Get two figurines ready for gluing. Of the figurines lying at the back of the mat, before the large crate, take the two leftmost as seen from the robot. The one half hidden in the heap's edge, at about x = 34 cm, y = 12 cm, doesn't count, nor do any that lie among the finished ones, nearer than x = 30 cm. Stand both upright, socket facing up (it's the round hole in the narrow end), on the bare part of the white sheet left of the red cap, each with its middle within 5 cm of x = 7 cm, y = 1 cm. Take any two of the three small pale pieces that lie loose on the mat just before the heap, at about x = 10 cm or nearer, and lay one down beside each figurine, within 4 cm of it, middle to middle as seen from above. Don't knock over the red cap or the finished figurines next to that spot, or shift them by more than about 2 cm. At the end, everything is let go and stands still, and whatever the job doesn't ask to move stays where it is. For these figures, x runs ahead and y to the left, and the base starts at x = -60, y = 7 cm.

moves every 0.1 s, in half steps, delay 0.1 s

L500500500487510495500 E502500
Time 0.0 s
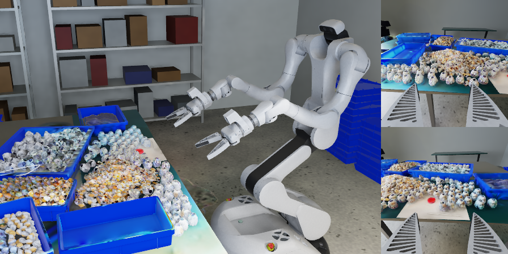C520 R473679752417546468465502594119e623655797 L511676645417544467463499593119e663654690 E500530

L500500500473518488500
L505502493451530477500
L503502491436542472500
L506500479426546468500
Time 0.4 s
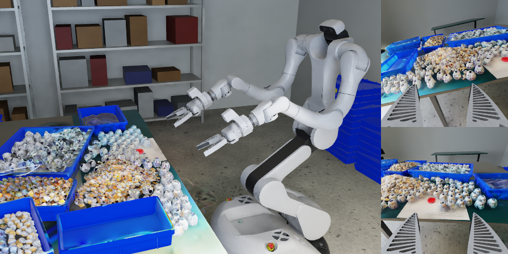C520 R473679752417546468465502594119e623655797 L511678649416547473487531594119e664648677 E500530

L506494472424546470500
L505488470423546471460
L502486471423548471460
L501484475425550472460
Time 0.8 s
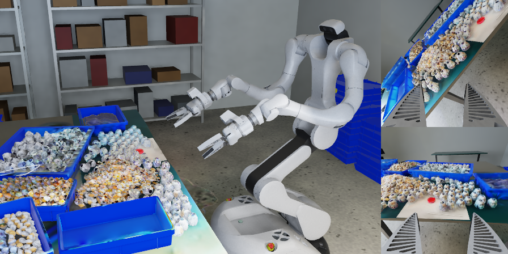C520 R473679752417546468465502594119e623655797 L512680650418553477530573561075e665631658 E500530

L499478474426550475473
L498478478426552475484
L496480482429554474500
L496480483431556474500
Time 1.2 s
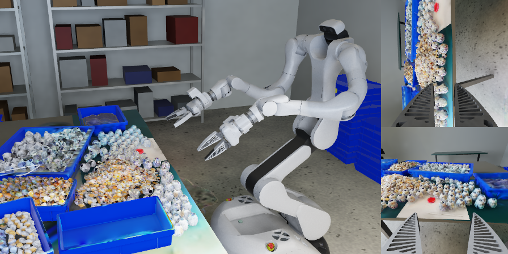C520 R473679752417546468465502594119e623655797 L512680649421558480559581500047e662615650 E500530

L494482487431556474500
L495486490431558474500
L496484494433560475500
L498486493435560474500
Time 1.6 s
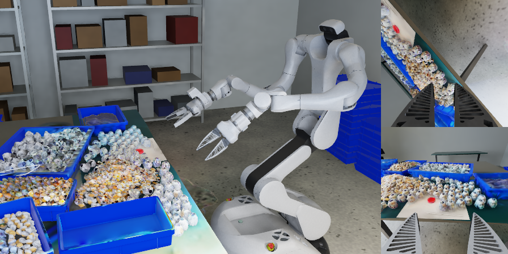C520 R473679752417546468465502594119e623655797 L512680648425564483559553438047e657602647 E500530

L497486497437562474500
L495484502439564475500
L499488504440564473500
L501488509442564472500
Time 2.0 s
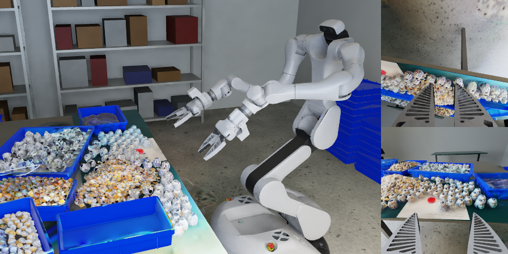C520 R473679752417546468465502594119e623655797 L513681648431571485526506404047e649590649 E500530

L504488512445566471500
L512490519449566470500
L519490524452566469500
L528490534454568468500
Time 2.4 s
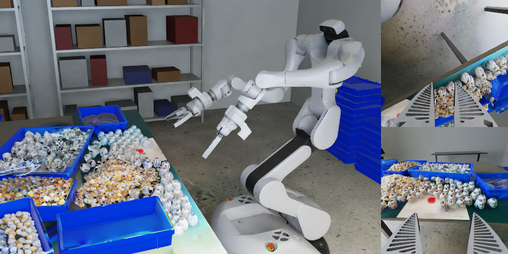C520 R473679752417546468465502594119e623655797 L516683651441579487482471406047e642580653 E500530

L533486544456570469500
L543486552462574471500
L547486558466576472500
L552486560469578474500
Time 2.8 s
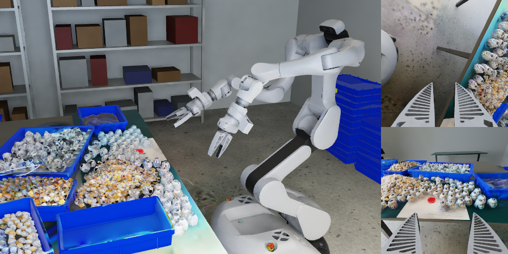C520 R473679752417546468465502594119e623655797 L529685659457590489426458447047e637567659 E500530

L557488564472580472500
L562490563476584474500
L564492562479584475500
L559494554484574479500
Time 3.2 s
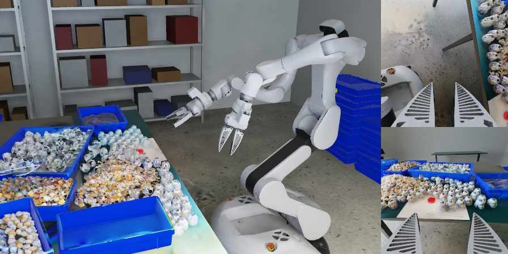C520 R473679752417546468465502594119e623655797 L543686671471595493404471507047e637557663 E500530

L551496547487564482500
L539498534492546488500e493456536
L528498523495530492500e487456542
L502484518496516499500
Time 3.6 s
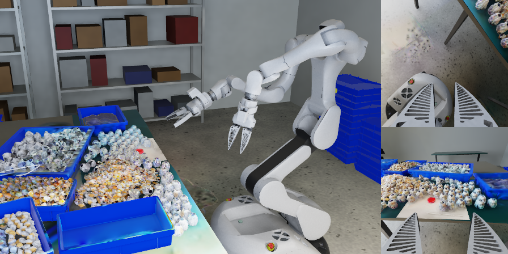C520 R473679752417546468465502594119e623655797 L552687677478598495410482539047e638551666 E500530

L497492507
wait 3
B505500500
B510500499
B515499498
B519499498
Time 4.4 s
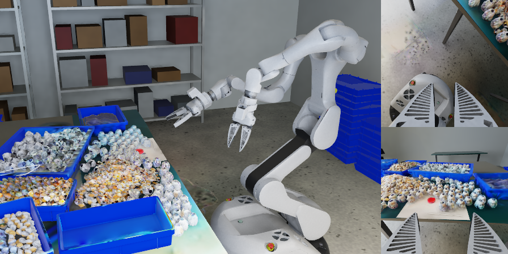C520 R473679751417546468465502594119e623655797 L551686678478597495411483543047e636548668 E500530

B521498497
B522498497
B522498497
B522497497
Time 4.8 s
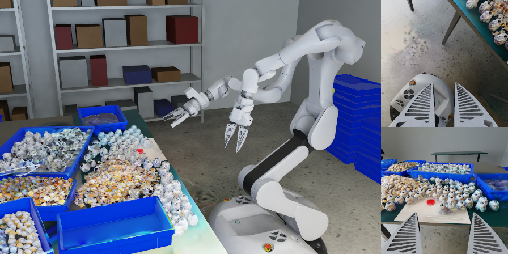C520 R469679750417546468465502594119e619655796 L547686677478597495411483543047e632548667 E500530

B523497497
B523497497
B523497497
B523497497
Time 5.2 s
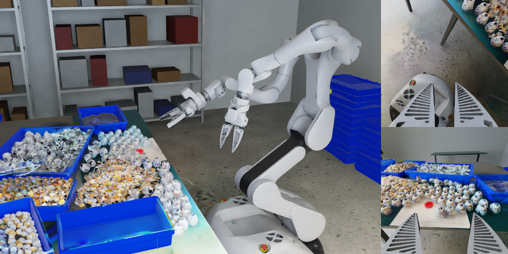C520 R464679750417546469466502594119e614655794 L541686675478597495412483544047e626548665 E500530

B522497497
B522497497
B522497497
B522497497
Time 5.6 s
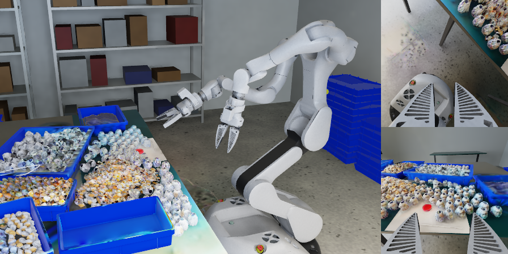C520 R459679749417546469467502594119e609655793 L536686674478597495412483544047e621548663 E500530

B522497497
B523497496
B523496496
B523496497
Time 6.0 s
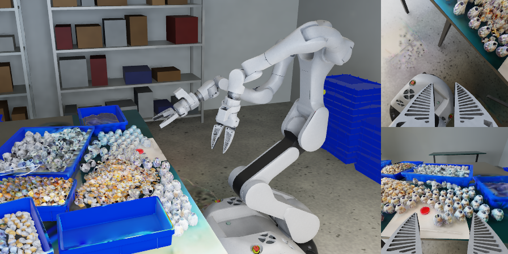C520 R454679749417546470467502594119e605655791 L531686674478597495412483545047e616548662 E500530

B523496497
B522497497
B522497497
B522497497
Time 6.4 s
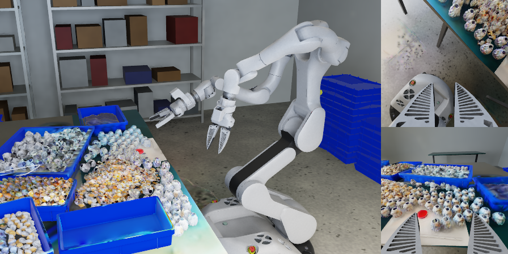C520 R450679748416546470468502595119e601655790 L526686673478597495413483545047e611548661 E500530

B522497497
B523497496
B523497496
B523497497
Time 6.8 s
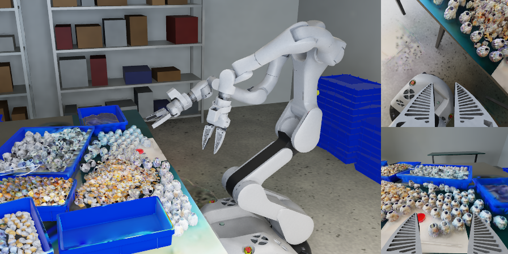C520 R445679748416546471468502595119e596655789 L521686672478597495413483546047e605548659 E500530

B523497497
B522497497
B522496496
B522496496
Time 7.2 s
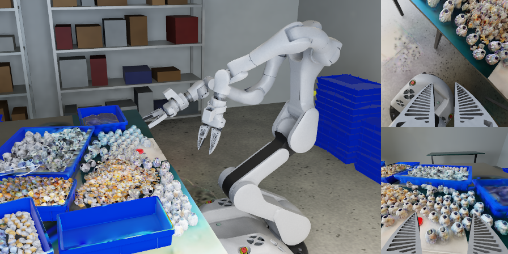C520 R440679748416546471469502595119e592655788 L515686671478597496413483546047e600548658 E500530

B522496497
B522497497
B523497497
B523497497
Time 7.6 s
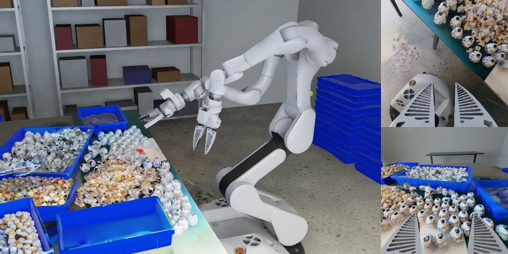C520 R436679748416546472470502595119e587655787 L510686671478597496413483547047e595548657 E500530

B523497497
B523497497
B522497496
B522497496
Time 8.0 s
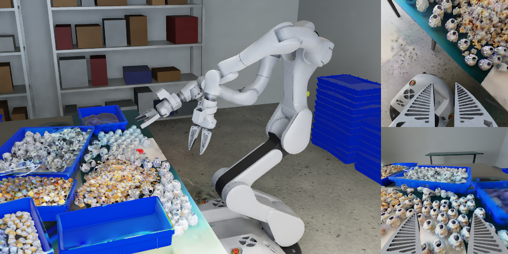C520 R431679747416546472470502595119e583655785 L505686670478597496414483547047e590548656 E500530

B522497496
B522497497
B523497497
B523497497
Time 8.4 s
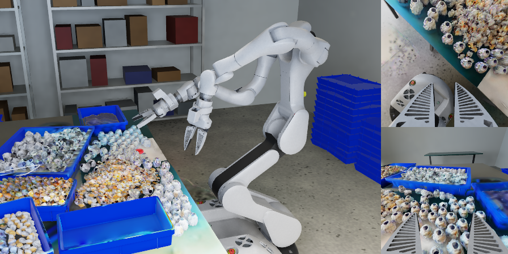C520 R426679747415546473471502596119e578655784 L500686669478597496414483548047e584548654 E500530

B523497497
B523497497
B522496497
B522496497
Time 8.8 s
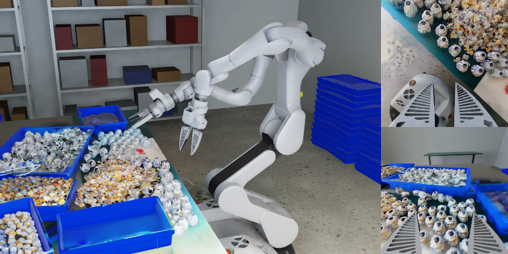C520 R421679747415546474471502596119e574655783 L495686669478597496414483549047e579548653 E500530

B522496497
B522497497
B523497496
B523497496
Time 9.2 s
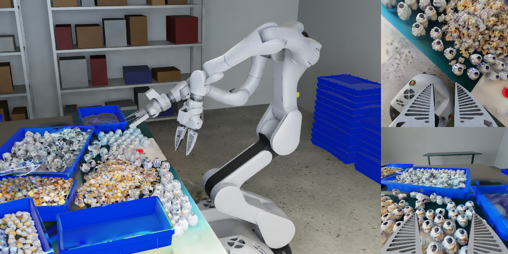C520 R417679747415546474472502596119e569655782 L490686668478597496415483549047e574548652 E500530

B523497497
B523497497
B523497497
B522497497
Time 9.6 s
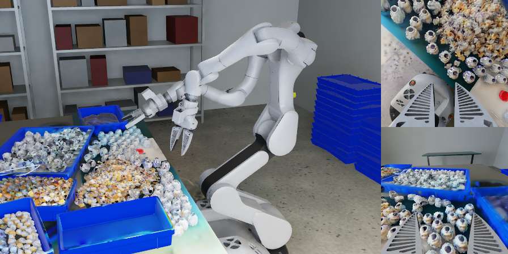C520 R412679747415546475473502596119e565655781 L484686668478597496415483550047e568548651 E500530

B522497497
B522497497
B522497496
B523497496
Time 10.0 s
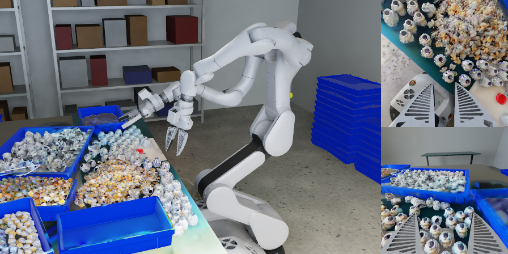C520 R407679747415546475473502596119e560655780 L479686667478597497415483550047e563548650 E500530

B523497497
B523497497
B523497497
B522497497
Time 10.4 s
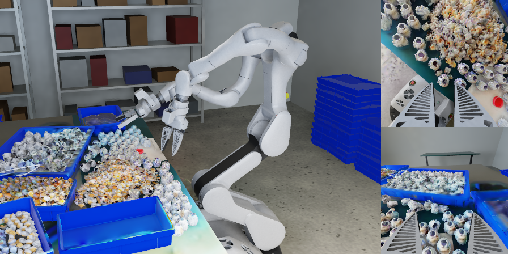C520 R403679747415546476474502596119e556655779 L474686667478597497416483551047e558548649 E500530

B522497497
B522497497
B522497496
B523497496
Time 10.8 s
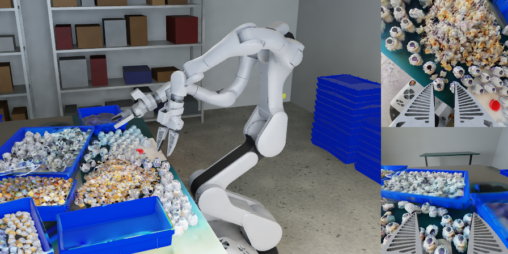C520 R398679747415546476474502597119e551655778 L469686666478597497416483551047e552548648 E500530

B523497497
B523497497
B523497497
B522497497
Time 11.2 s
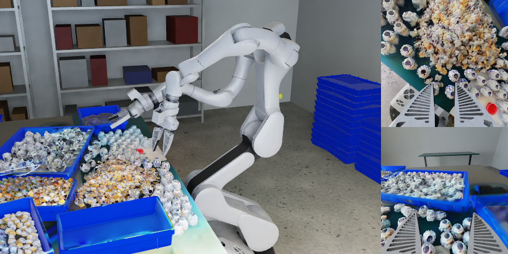C520 R393679747414546477475502597119e547655777 L463686666478597497416483552047e547548647 E500530

B522497497
B522497497
B523497496
B523497496
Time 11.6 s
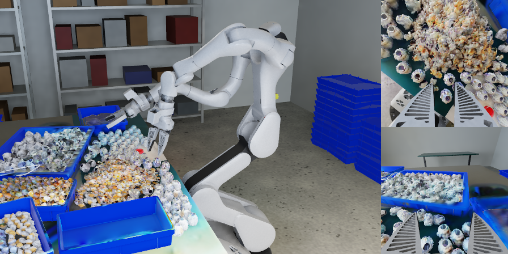C520 R389679747414546477476502597119e542655776 L458686665478597497417483552047e542548646 E500530

B523497497
B523497497
B523497497
B522496497
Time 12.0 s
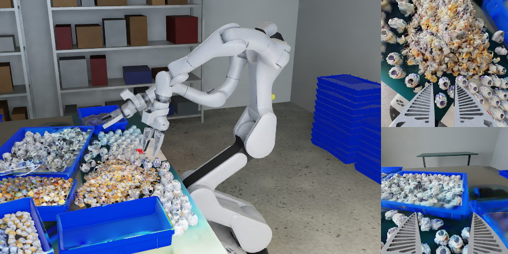C520 R384679747414546478476502597119e538655775 L453686665478597497417483553047e536548646 E500530

B522496497
B522497497
B522497497
B523497497
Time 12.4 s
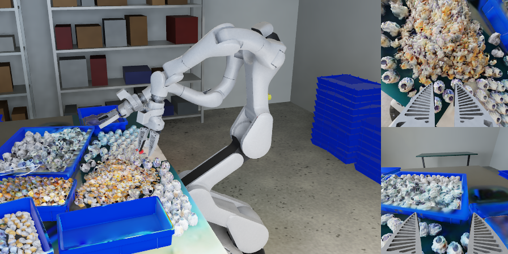C520 R379679747414546478477502597119e533655775 L448686665478597497417483553047e531548645 E500530

B523497496
B523497496
B523497496
B523497497
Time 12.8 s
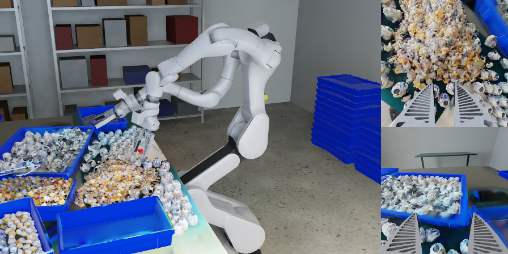C520 R374679748414546479478502597119e529655774 L442686665478597498418483554047e526548644 E500530

B522497497
B522497497
B522497497
B523497497
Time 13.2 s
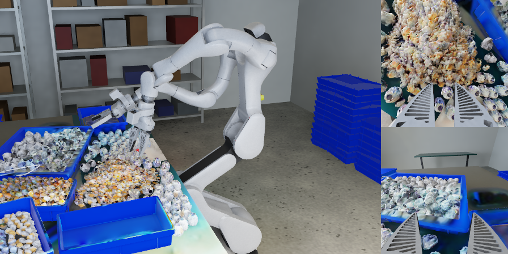C520 R370679748414546480478502598119e524655773 L437686664478597498418483554047e520548643 E500530

B523497497
B523497497
B523497497
B523497496
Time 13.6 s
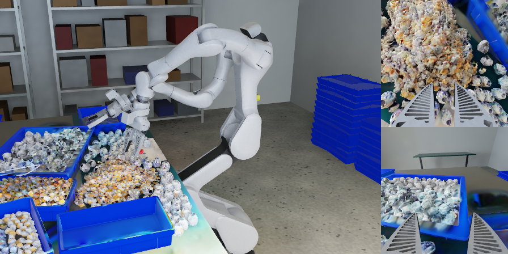C520 R365679748414546480479502598119e520655772 L432686664478597498418483555047e515548643 E500530

B523497496
B522497497
B522497497
B522497497
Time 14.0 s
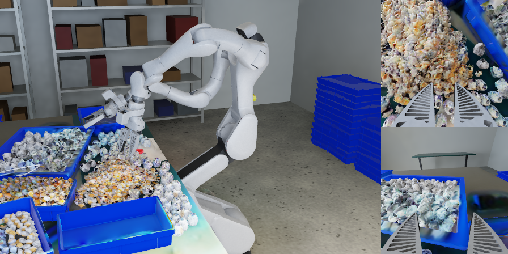C520 R360679748413546481479502598119e515655772 L427686664478597498419483556047e509548642 E500530

B522497497
B523497497
B523497497
B523497496
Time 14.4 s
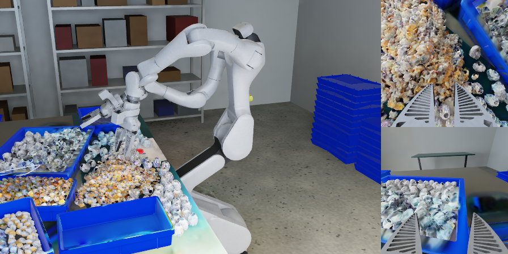C520 R356679749413546481480502598119e511655771 L422686664478597498419483556047e504548641 E500530

B523497496
B523497497
B523497497
B523497497
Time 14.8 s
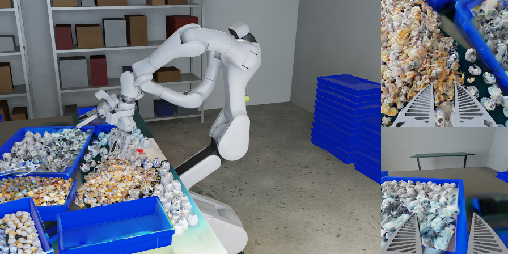C520 R351679749413546482481502598119e506655770 L416686664478597498419483557047e499548641 E500530

B523497497
B522497497
B522497497
B522497496
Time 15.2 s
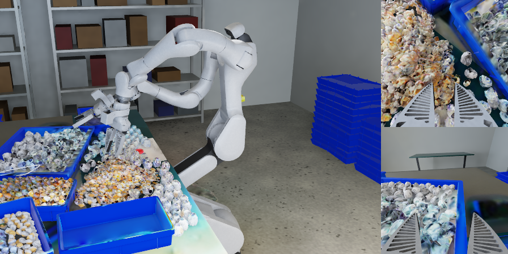C520 R346679749413546482481502598119e501655770 L411686664478597498420483557047e493548640 E500530

B522497496
B523497496
B523497497
B523497497
